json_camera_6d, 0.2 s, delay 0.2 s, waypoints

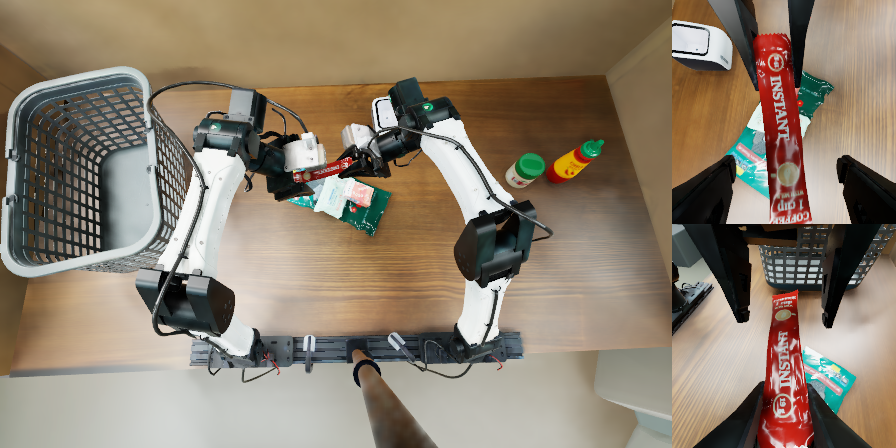R 15 -122 757, -84 32 43, -22 -94 26, 30. L -63 -106 744, 59 11 80, 12 97 -22, 73. Camera 905, -2 -29 -96
{"right": {"position": [0.015, -0.122, 0.757], "rotation": [-0.488, -0.128, -0.863, -0.222, -0.939, 0.264], "gripper": 0.030}, "left": {"position": [-0.063, -0.106, 0.744], "rotation": [0.800, -0.229, -0.555, 0.125, 0.968, -0.219], "gripper": 0.073}}

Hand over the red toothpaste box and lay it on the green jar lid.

{"right": {"position": [0.051, -0.131, 0.747], "rotation": [-0.484, -0.130, -0.865, -0.216, -0.941, 0.262], "gripper": 0.027}, "left": {"position": [-0.069, -0.108, 0.734], "rotation": [0.798, -0.231, -0.556, 0.129, 0.967, -0.218], "gripper": 0.074}}
